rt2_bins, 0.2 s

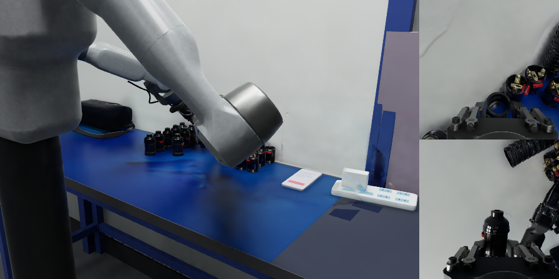R 558 -92 204, 76 64 9, -23 40 -89, 35. L 688 -2 35, 48 -42 -77, -65 -76 0, 39. Camera -461 -743 475, 79 52 -31, 55 -83 0

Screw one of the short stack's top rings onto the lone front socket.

0 128 128 128 128 128 128 197 122 133 144 128 129 129 179
